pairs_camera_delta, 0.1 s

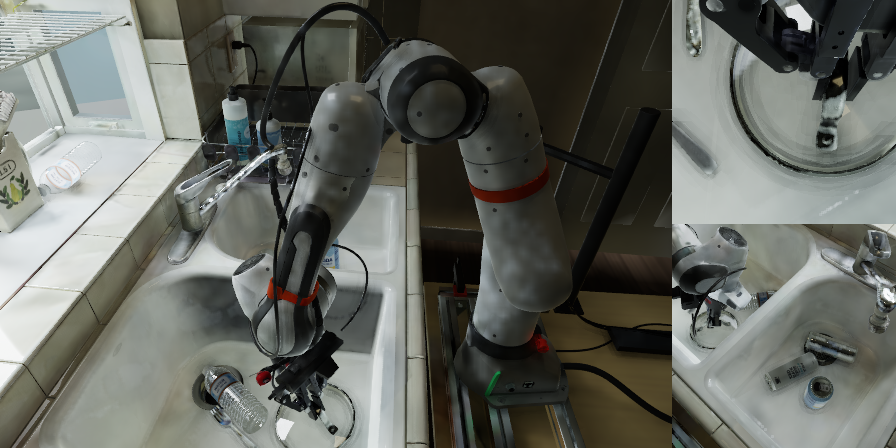R -43 377 907, 32 89 32, 65 -45 61, 17. Camera 657, 0 -80 -60

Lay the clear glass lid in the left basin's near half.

position x=-2 y=+7 z=+9 rotation rx=+0.5 ry=-0.6 rz=+1.2 grip=-10
